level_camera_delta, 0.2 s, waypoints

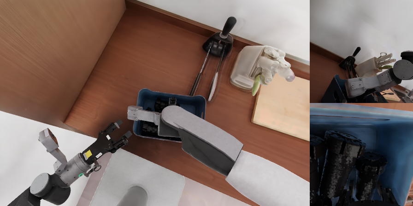R 68 738 177, 10 92 39, 10 -40 91, 45. L -98 612 80, 76 2 65, 53 -61 -60, 66. Camera 770, 0 97 26, 100 0 0

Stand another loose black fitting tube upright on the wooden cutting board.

R499500499500500500455 L500500500500500500500
